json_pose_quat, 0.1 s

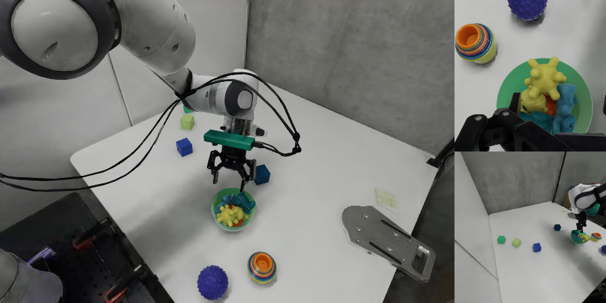R 529 -99 169, -46 -27 -85, -35 93 -11, 88. Camera 195 -399 750, 53 49 -69, 69 -72 2
{"arm": {"position": [0.529, -0.099, 0.169], "rotation": [0.260, 0.155, -0.948, 0.099], "gripper": 0.088}}

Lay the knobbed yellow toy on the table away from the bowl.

{"arm": {"position": [0.527, -0.108, 0.162], "rotation": [0.256, 0.160, -0.948, 0.100]}}
